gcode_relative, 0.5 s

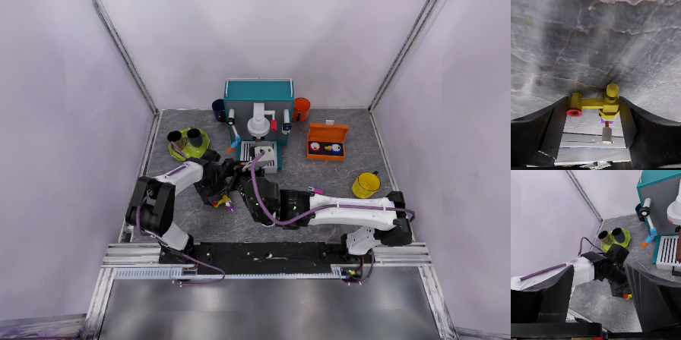R 172 115 390, 89 45 -4, 38 -79 -49, 74. L 223 193 23, 6 -8 -99, 50 -86 10, 68. Camera -171 29 951, 50 1 -87, 0 -100 -1

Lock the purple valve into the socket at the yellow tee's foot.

T1 G91 G1 X0.2 Y-0.5 Z1.2 A0.1 B-0.1 C-0.2 S74.7
T2 G91 G1 X0.6 Y0.9 Z-0.7 A0.3 B0.0 C0.0 S84.0
